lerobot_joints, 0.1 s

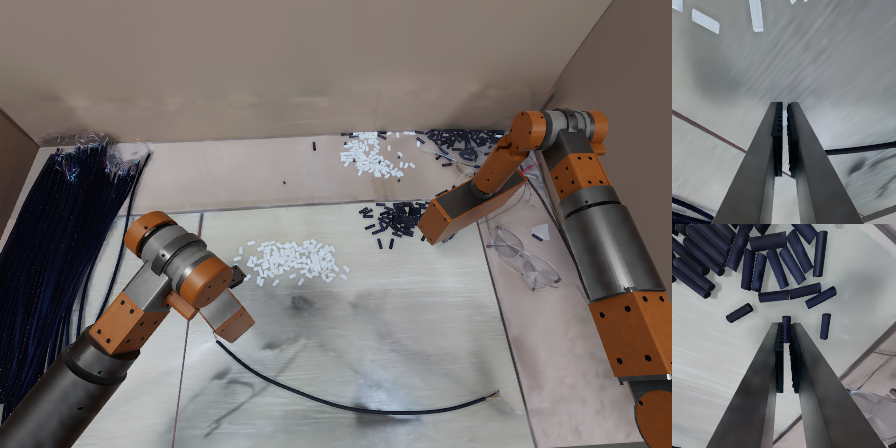R joints 158 -93 -82 -21 -9 90 -27, 639 -263 16, -2 -1 -100, 45 -89 0, 4. L joints -122 -102 127 -75 -10 107 8, 518 149 16, -1 1 -100, -75 -66 0, 3. Camera 379 -3 615, 43 -7 -90, -5 -100 5
{"right_j1.pos": 158.4, "right_j2.pos": -93.0, "right_j3.pos": -82.2, "right_j4.pos": -21.4, "right_j5.pos": -8.8, "right_j6.pos": 90.4, "right_j7.pos": -27.1, "right_grip.pos": 5, "left_j1.pos": -121.6, "left_j2.pos": -102.5, "left_j3.pos": 127.2, "left_j4.pos": -74.7, "left_j5.pos": -10.3, "left_j6.pos": 107.5, "left_j7.pos": 8.0, "left_grip.pos": 4}

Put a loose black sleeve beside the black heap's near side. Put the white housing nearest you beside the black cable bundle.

{"right_j1.pos": 158.2, "right_j2.pos": -93.2, "right_j3.pos": -82.3, "right_j4.pos": -24.1, "right_j5.pos": -8.8, "right_j6.pos": 92.4, "right_j7.pos": -27.4, "right_grip.pos": 0, "left_j1.pos": -122.0, "left_j2.pos": -102.5, "left_j3.pos": 127.0, "left_j4.pos": -76.3, "left_j5.pos": -10.4, "left_j6.pos": 108.9, "left_j7.pos": 7.7, "left_grip.pos": 0}
